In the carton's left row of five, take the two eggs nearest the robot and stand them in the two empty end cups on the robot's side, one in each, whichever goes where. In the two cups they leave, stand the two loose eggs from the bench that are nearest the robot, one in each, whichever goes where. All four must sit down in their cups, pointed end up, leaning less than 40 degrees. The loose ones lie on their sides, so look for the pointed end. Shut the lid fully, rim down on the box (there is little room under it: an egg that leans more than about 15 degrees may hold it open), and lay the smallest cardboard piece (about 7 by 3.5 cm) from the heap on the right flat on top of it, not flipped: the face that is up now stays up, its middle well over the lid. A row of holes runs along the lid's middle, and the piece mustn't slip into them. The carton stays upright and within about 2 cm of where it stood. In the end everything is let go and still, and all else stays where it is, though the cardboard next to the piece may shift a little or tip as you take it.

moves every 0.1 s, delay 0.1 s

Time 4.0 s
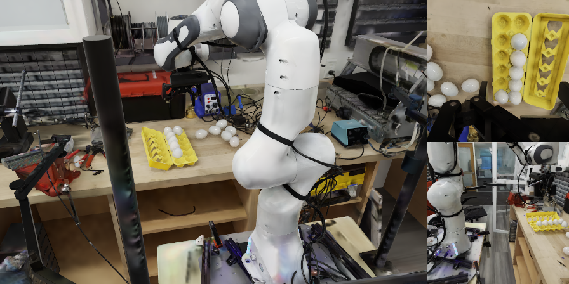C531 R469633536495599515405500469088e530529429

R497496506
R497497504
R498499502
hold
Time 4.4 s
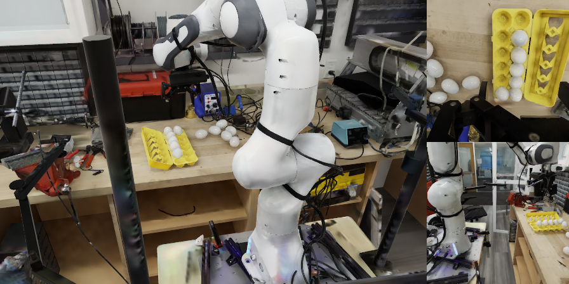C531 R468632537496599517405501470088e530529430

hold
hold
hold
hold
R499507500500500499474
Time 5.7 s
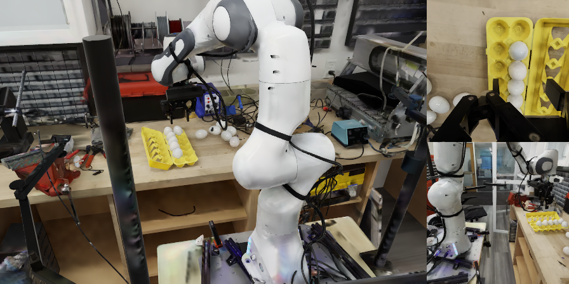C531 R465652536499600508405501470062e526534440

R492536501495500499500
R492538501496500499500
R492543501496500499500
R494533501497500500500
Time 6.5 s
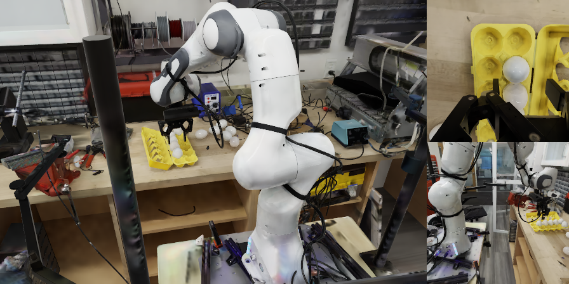C531 R461674535499600501405500469062e520543453

R500522502
R501518503499500499500
R502515503
R502513504
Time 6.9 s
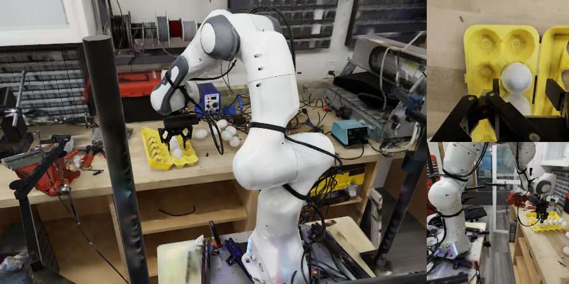C531 R461681534499600499405499469062e518547457

R502511504
R503508503
R503507502
R503507502
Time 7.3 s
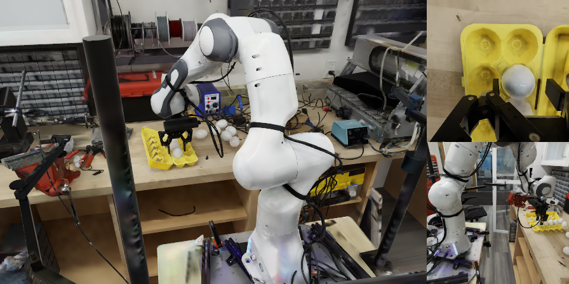C531 R461684535499600499405499469062e518548458

R503508502
R504507502
R504505502
R504502502
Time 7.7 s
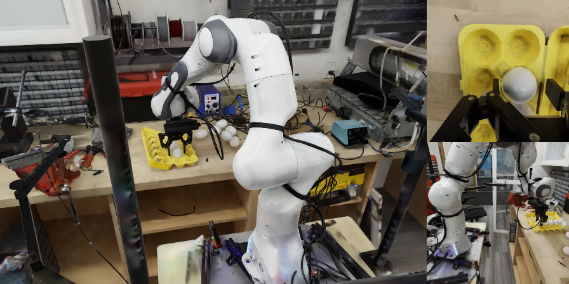C531 R461686534499600499405499469062e517549459

R503500503
R503499503
R503499502
R502500500
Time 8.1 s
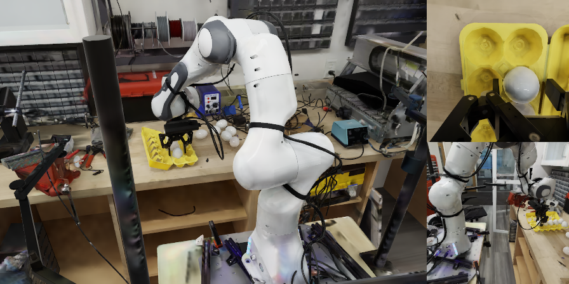C531 R461687535500600500405500469062e517550459

hold
hold
hold
hold
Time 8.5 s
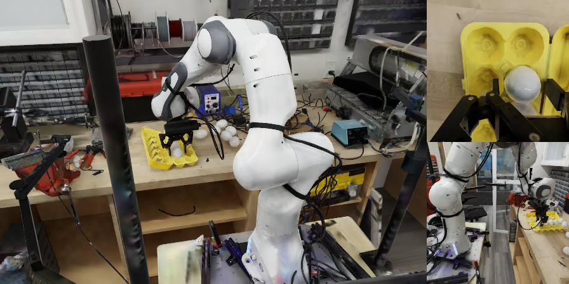C531 R461687535500600500405500469062e517550459

R501500499500500500460
R501500499500500500460
R501500499500500500460
R501500499500500500460
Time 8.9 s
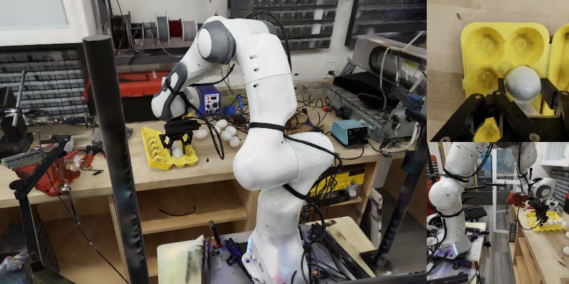C531 R461687535500600500405500469044e517550459

R501500499500500500460
R501500499500500500460
R501500499500500500460
hold
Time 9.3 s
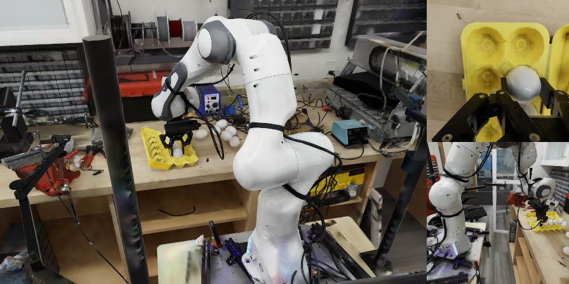C531 R461686535500600500405500469044e517549458

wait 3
R501493499
R501487499
R501470498
R501454497
R506457481
R510465464
R511478456
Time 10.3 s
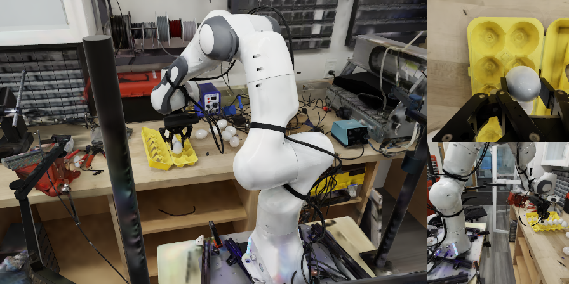C531 R462677535500600502405501469044e519545455

R509497460
R506509470
R502517480
R499514487
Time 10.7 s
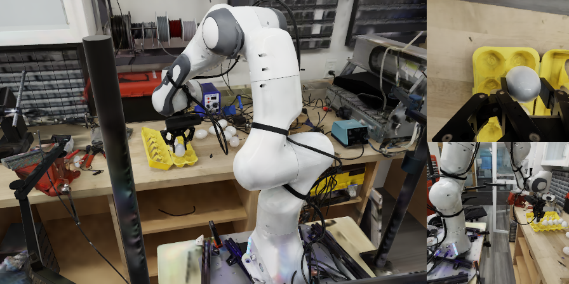C531 R465678526502600501405502468044e520541450

R497513493
R495512497
R495512499
R495512500
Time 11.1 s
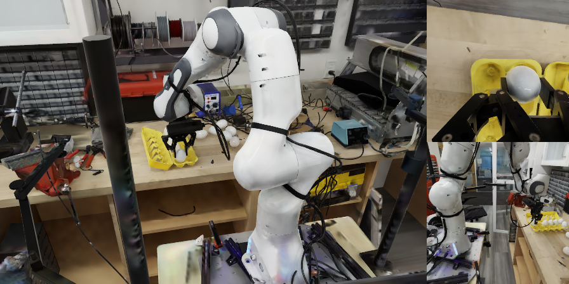C531 R466682524501600500405501468044e520542451

R495510501
R496509501
R496509501
R496510502
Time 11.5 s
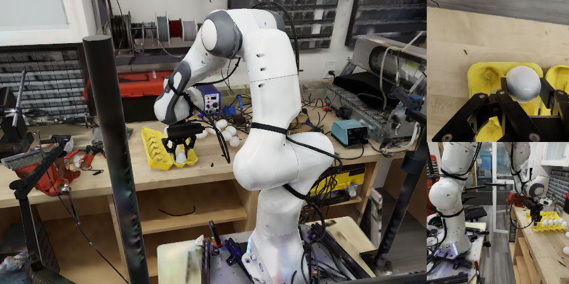C531 R466685524501600500405501469044e519543452

R496508501
R497506501
R497503502
R497502502
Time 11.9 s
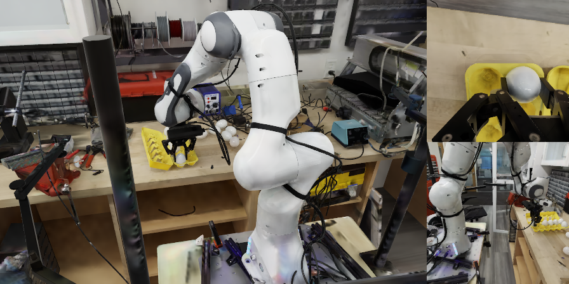C531 R466686524501600500405501469044e519544453

R497501502
R496501502
R496501502
R497501502
R497501502
R497501502
R498500502
hold
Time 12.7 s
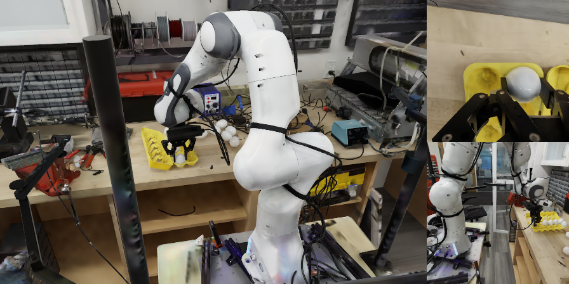C531 R465687524500600500405500469044e518544453

hold
hold
hold
R500500499500500500519
R500500499500500500519
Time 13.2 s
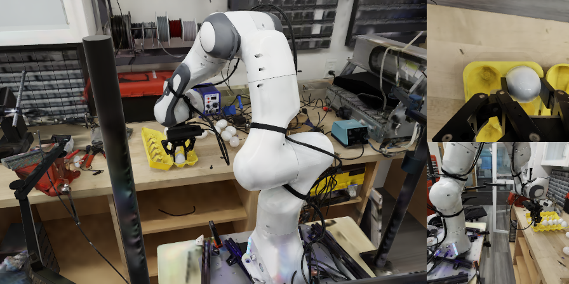C531 R465687524500600500405500469044e518544453

R500500499500500500519
R500500499500500500513
hold
hold
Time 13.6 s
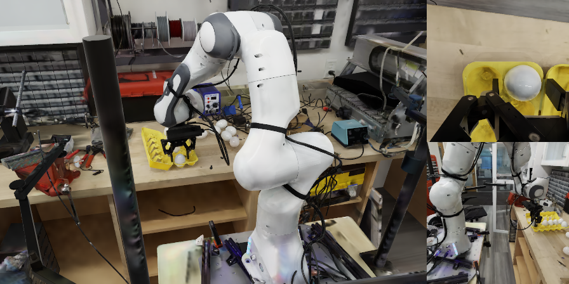C531 R465687524500600500405500469063e518544453

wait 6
R500492500
R500485500
R498469506
R497454511
R494458522
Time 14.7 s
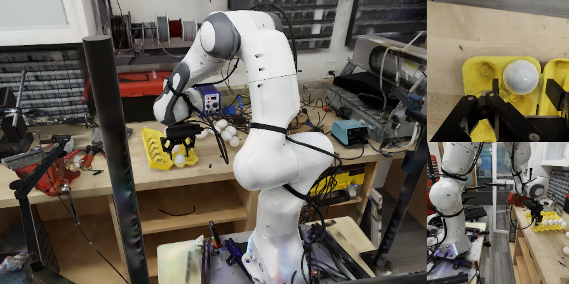C531 R464682527500600501405500470063e519544453

R492469531
R490483538498497499500
R493495531497497499500
R492508533497497500500
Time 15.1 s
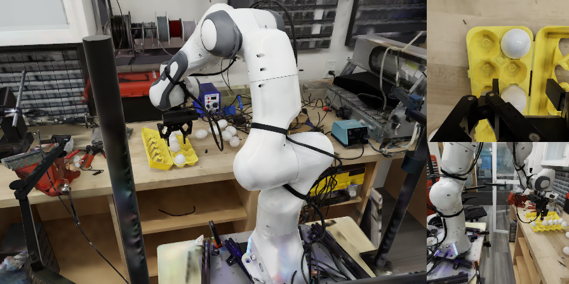C531 R460673536500600502404501470063e519544453

R492516532497497500500
R492518531497497500500
R495515524497497499500
R498516516498498499500
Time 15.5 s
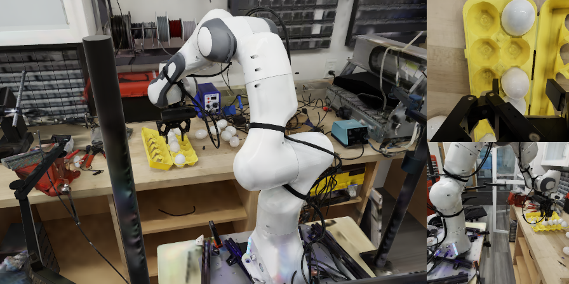C531 R458677544499600502405500470063e516549458

R500516509498498499500
R502515505498497499500
R502514504499497499500
R502512504
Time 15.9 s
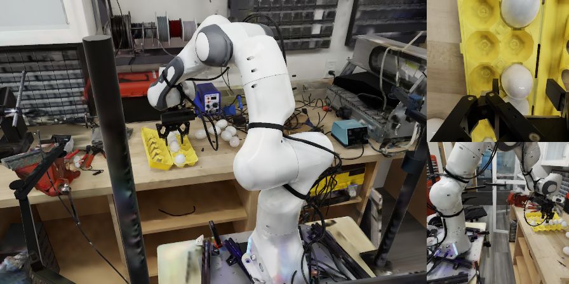C531 R457681545500600500405500470063e515553462

R502508505
R502508506
R502509506
R502510505
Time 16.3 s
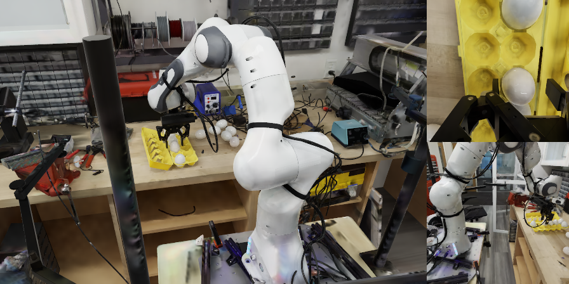C531 R457684545500600499404500470063e515554463

R502509505
R501507505
R501504505
R501502506501497499500
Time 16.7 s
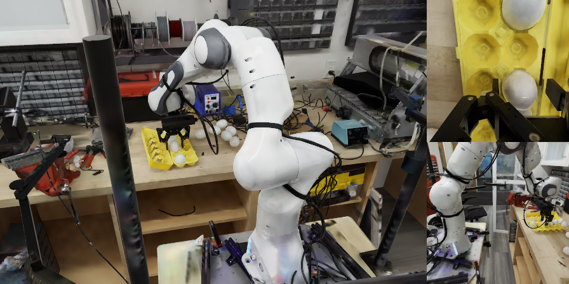C531 R457686545500600499404499470063e514555463

R502501506
R502501506
R503502505
R502502503
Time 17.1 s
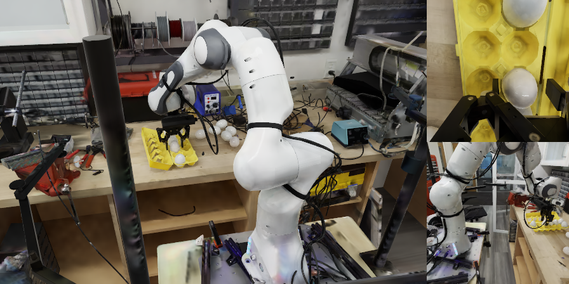C531 R457686546500600500405500469063e514555464

R502501502
hold
hold
hold
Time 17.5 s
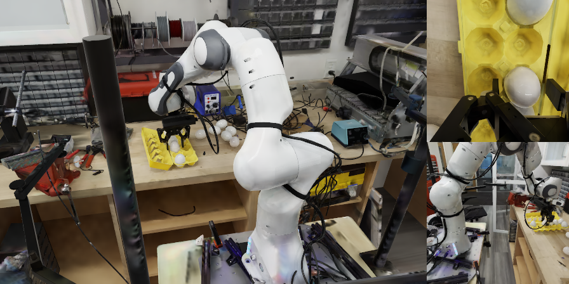C531 R457686546500600500405501468063e514556464

hold
hold
R501500499500500500460
R501500499500500500460
R501500499499500500460
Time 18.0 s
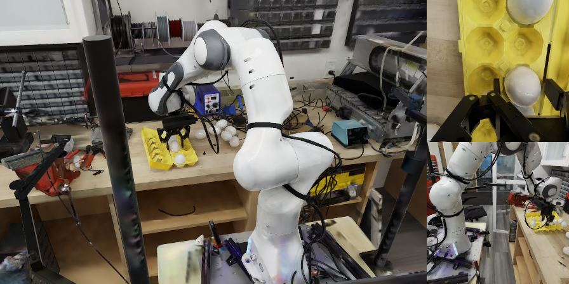C531 R457686546501600500405501468051e514556464

R500500499499501500460
R500500499499501500460
R500500499499501500460
R500500499499501500460
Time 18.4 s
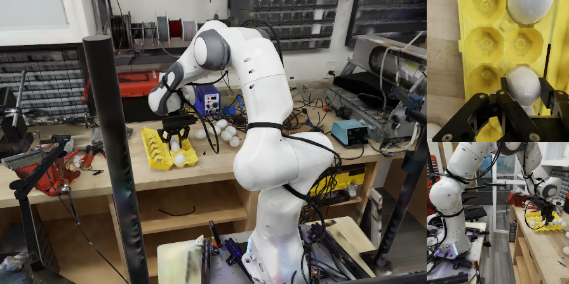C531 R457686546501600500405501468044e514556464

hold
hold
hold
hold
R499493499
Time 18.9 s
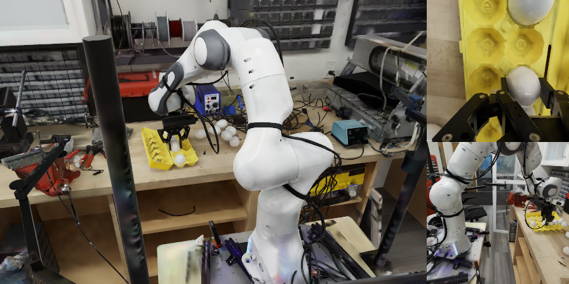C531 R458686546501600500405501468044e514556464

R499487499
R499471499
R500457497500502501490
R506455490500516501490
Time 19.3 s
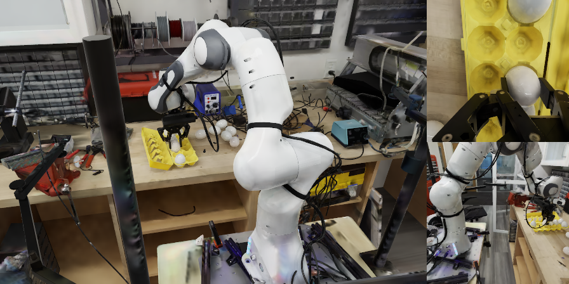C531 R458682547502600500405501468044e515554463

R512459482500530502490
R517473474500541501490
R523486469500546501490
R525494466500548500490
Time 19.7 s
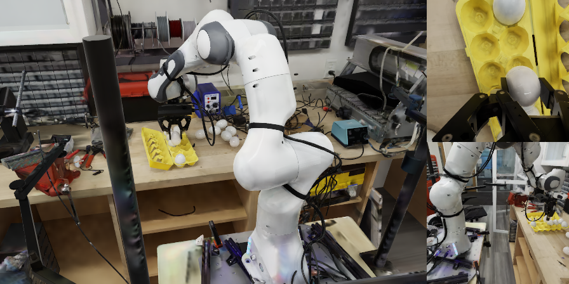C531 R461673545501600499400501502044e516549458

R524496467501549500490
R522495468502549501490
R521494469503549501490
R521493469503550501490
